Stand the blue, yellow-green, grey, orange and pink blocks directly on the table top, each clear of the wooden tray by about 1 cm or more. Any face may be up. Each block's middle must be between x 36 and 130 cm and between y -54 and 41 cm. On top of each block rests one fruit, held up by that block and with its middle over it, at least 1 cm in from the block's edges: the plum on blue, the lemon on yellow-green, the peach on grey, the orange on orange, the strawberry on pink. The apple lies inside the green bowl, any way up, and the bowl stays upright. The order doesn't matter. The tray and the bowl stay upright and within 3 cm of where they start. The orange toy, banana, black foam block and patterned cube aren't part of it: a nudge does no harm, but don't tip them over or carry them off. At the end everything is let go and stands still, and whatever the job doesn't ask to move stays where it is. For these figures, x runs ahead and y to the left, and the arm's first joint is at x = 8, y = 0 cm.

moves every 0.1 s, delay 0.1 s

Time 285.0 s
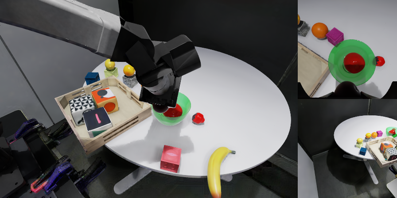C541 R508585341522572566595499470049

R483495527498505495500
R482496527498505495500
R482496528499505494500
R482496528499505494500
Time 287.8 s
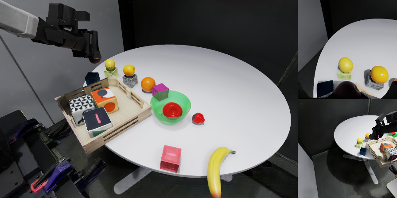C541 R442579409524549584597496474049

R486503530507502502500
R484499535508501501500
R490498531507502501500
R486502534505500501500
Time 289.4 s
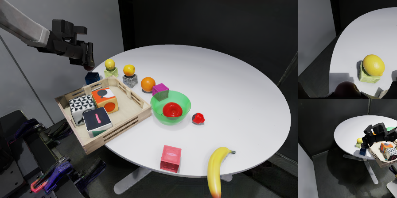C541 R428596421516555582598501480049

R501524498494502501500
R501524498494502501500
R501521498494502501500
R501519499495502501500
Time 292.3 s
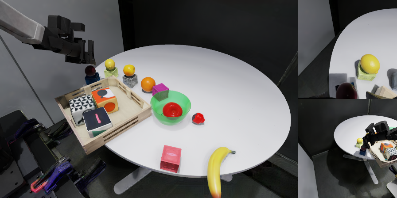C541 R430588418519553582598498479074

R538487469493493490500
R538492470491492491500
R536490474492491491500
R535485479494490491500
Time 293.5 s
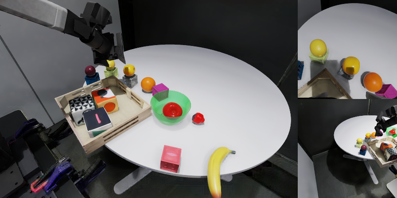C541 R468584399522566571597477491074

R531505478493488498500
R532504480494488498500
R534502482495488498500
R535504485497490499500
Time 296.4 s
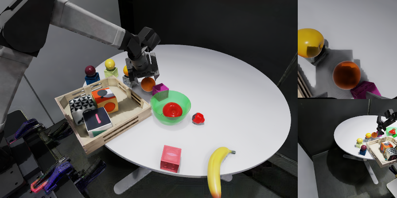C541 R498603395512576564598479507074

R503499502
R503499501
R502499501
hold
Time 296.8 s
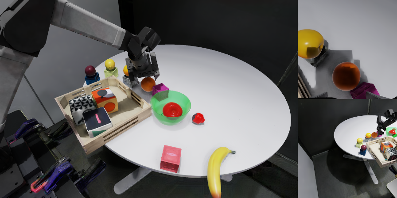C541 R498603396512576564597479507074

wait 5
R501507505
R502513510500499500500
R502518514
R499519515499498501500
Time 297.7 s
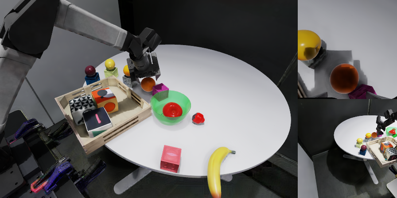C541 R500605398512575565597478508074

R498514513
R500509511
R500505508500499500500
R500505507
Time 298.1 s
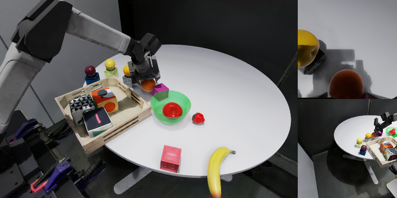C541 R500610402510576565597479510074

R500506506
R499508506499499501500
R498508506
R498508506
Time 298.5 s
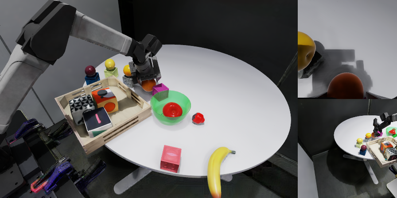C541 R501612404510575565597478511074

R496506502
R497504501
R497502500
R497501499
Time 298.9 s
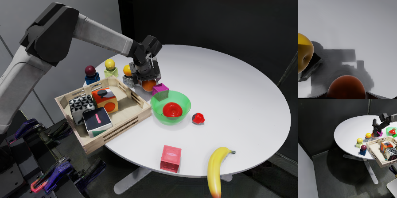C541 R501613405509575565597478511074

R497502499
R496502499
R496502499
R497502499
R497502498
R498502498
R499502497
R499502497
R498502498
R499502497
R499502497
R499502498
R499502498
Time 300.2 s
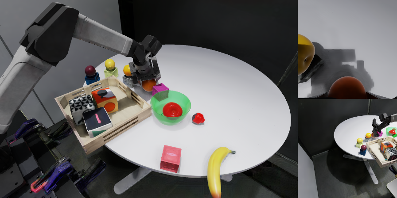C541 R500613405509576565597479511074

R499501498
R499501499
R499501499
R499501499
R499501499
R499501499
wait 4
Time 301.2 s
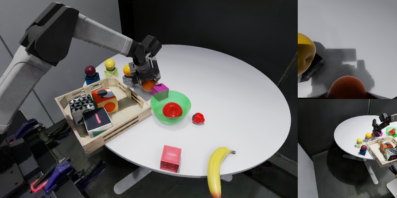C541 R500613405509576564597479512074

hold
R501500500500500500495
R501500500500500500495
R500500500500500500489
R501500500500500500489
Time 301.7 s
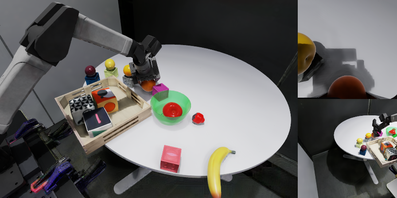C541 R500613405509576564597480511070

R501500500500499499489
R501500500501500499489
R501500500501500499495
R501500500501499499495
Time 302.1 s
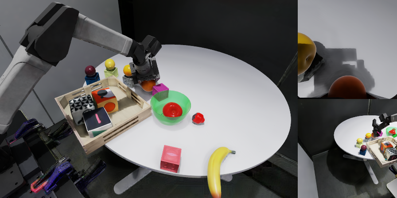C541 R500613405508576564597480511067

R501500500501499499495
R501500500501499499505
R500486501502500498500
R500472501504500496500
R500458500505501495500
R501444500506502493500
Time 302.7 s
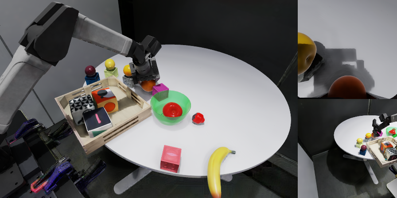C541 R499613405509576564597480511067

R504431500507506492500
R506421500509510491500
R507420495509513491500
R507425490508515492500
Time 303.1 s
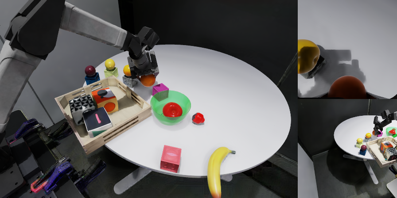C541 R499603403514574565597476506067

R509436481507518493500
R512444474507519494500
R514454466506521496500
R518458461506522496500
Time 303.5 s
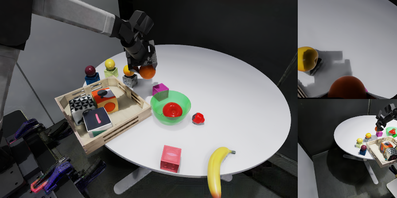C541 R498590397526573564596474491067

R522463456506524496500
R523466454506525496500
R521467456506525496500
R520468458507524495500
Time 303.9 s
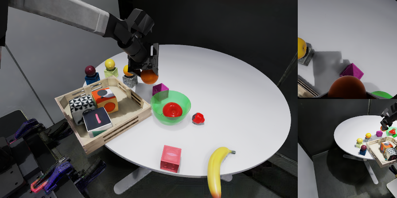C541 R502589382538574555592476470067

R520469458507524494500
R520469458507524494500
R521469457507525494500
R520470457507525493500
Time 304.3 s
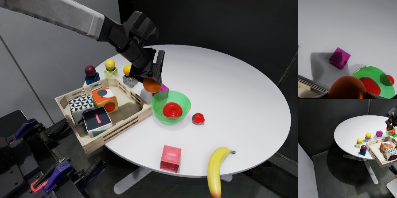C541 R504588370547575547585477452067

R520469457508525492500
R521469457508525491500
R523468458509526490500
R524467458509526489500
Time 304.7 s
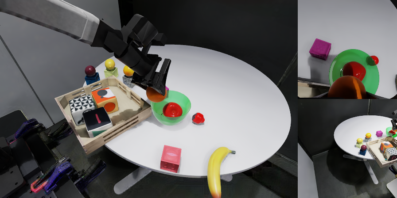C541 R508588355558574534569477432067

R524467457509526489500
R523467457509526488500
R523467456509526488500
R522467456509526487500
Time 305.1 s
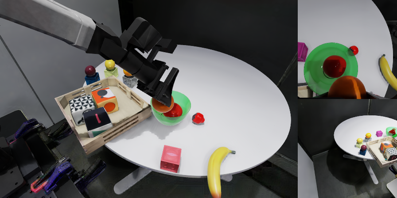C541 R512587343566572523552478418067

R522468455509526487500
R520469455508526487500
R517474454507524490500
R515478453505522492500
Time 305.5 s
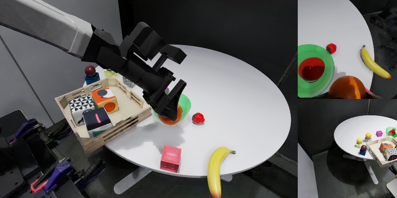C541 R516586330572568508530479407067

R512486454504518495500
R509495456502515497500
R505506467501511500500
R502515478500508503500
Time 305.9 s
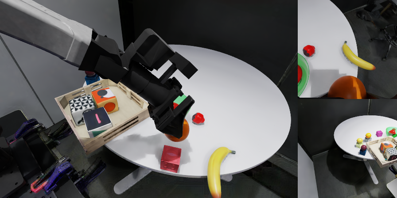C541 R519586316573568496513480403067

R500521487499505505500
R500518492500503504500
R500513493500503503500
R500509494500503502500
